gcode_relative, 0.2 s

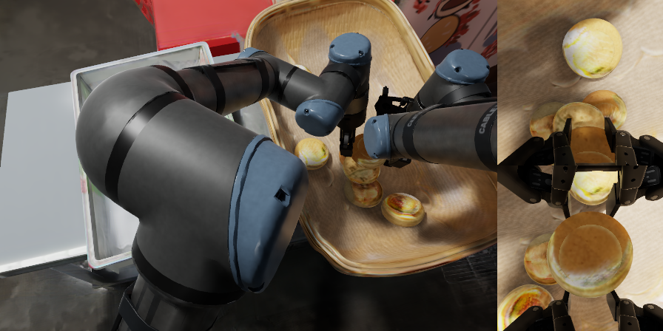R 486 -366 118, -2 8 -100, 96 -27 -4, 48. L 514 -267 119, -10 -22 -97, 96 -26 -4, 45. Camera 72 -11 894, 45 0 -89, -2 -100 -1

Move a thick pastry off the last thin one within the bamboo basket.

T1 G91 G1 X9.6 Y-4.0 Z-2.3 A0.1 B-0.3 C-0.2 S48.2
T2 G91 G1 X10.0 Y-4.0 Z-2.6 A0.0 B0.0 C0.0 S44.6
